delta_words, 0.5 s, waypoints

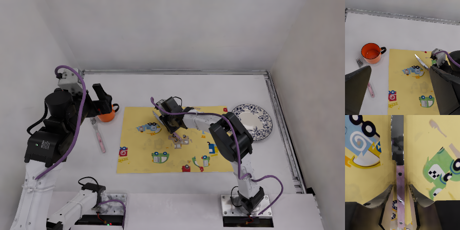R -21 946 500, -35 86 38, 74 0 67, 24. L -266 570 416, 7 31 95, 99 -17 -2, 91. Camera 965, -1 85 52, 100 1 0

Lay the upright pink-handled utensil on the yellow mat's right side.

R right 3 up 28 near 2 tipaway 1 cw 1 tipleft 1 close 24 L right 0
